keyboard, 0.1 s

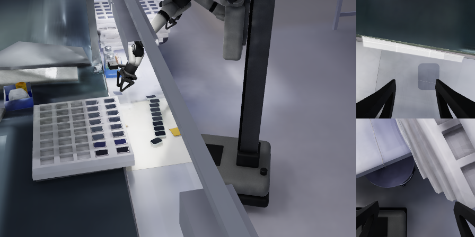R -55 934 2516, -49 86 11, 20 -2 98, 89. L -278 1021 1903, -49 85 -17, -38 -4 93, 48. Base. Camera 1079, 0 53 85, 100 0 0

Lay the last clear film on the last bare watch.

L> a3 r2 w2
